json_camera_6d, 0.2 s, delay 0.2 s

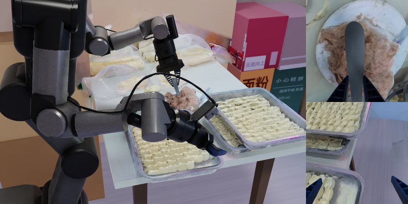R 191 129 1016, 69 32 65, 48 48 -74, 101. L 101 -84 1466, 26 81 52, 96 -27 -6, 19. Camera 769, 0 -87 -50
{"right": {"position": [0.191, 0.129, 1.016], "rotation": [0.543, -0.821, -0.178, 0.479, 0.476, -0.737], "gripper": 0.101}, "left": {"position": [0.101, -0.084, 1.466], "rotation": [-0.090, -0.521, 0.849, 0.961, -0.268, -0.062], "gripper": 0.019}}

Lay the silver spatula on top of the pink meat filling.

{"right": {"position": [0.191, 0.129, 1.016], "rotation": [0.543, -0.821, -0.178, 0.479, 0.476, -0.737], "gripper": 0.101}, "left": {"position": [0.113, -0.086, 1.462], "rotation": [-0.097, -0.516, 0.851, 0.958, -0.280, -0.060], "gripper": 0.014}}
